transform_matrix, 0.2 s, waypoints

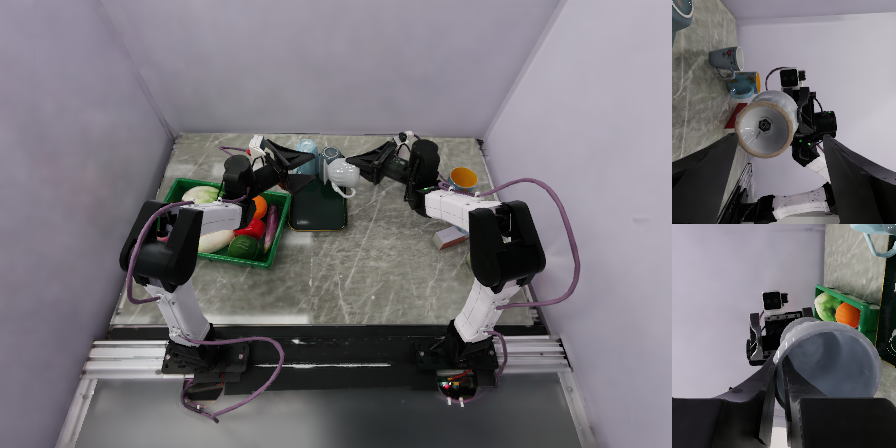R 441 -55 243, 58 81 -9, -3 -9 -100, 8. L 436 58 225, 62 -79 0, -4 -4 100, 87. Camera -124 9 863, 51 -3 -86, -2 -100 2
right matrix: 0.811 -0.030 0.584 0.441 -0.585 -0.086 0.807 -0.055 0.026 -0.996 -0.088 0.243; gripper: 0.008
left matrix: 0.784 -0.043 0.619 0.436 0.618 -0.036 -0.785 0.058 0.056 0.998 -0.002 0.225; gripper: 0.087

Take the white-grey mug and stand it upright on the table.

right matrix: 0.828 -0.009 0.560 0.450 -0.534 -0.317 0.784 -0.070 0.171 -0.948 -0.268 0.237; gripper: 0.000
left matrix: 0.799 -0.227 0.557 0.458 0.531 -0.168 -0.830 0.064 0.282 0.959 -0.014 0.212; gripper: 0.088
